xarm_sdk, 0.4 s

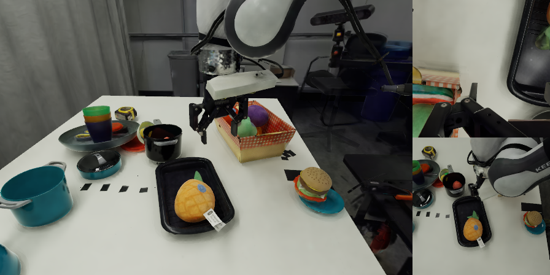R 571 -173 116, -3 -3 -100, 88 47 -4, 80. Camera 566 340 399, 7 -87 -48, -100 -8 0
arm.set_servo_cartesian([571.4, -172.6, 116.0, -177.5, 0.8, 118.3])
arm.set_gripper_position(774)

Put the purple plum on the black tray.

arm.set_servo_cartesian([526.2, -238.6, 134.1, -175.1, 1.5, 137.9])
arm.set_gripper_position(770)
